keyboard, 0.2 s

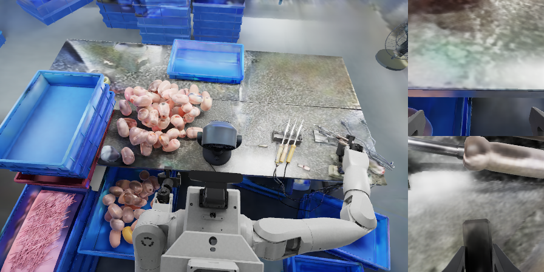R 907 1259 617, 25 88 40, 92 -9 -38, 23. L -173 1297 473, 6 60 80, 100 -2 -6, 89. Camera 1304, 2 87 50, 100 -2 0

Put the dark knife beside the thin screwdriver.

R> a43 r29 s3 i1 q9 x23
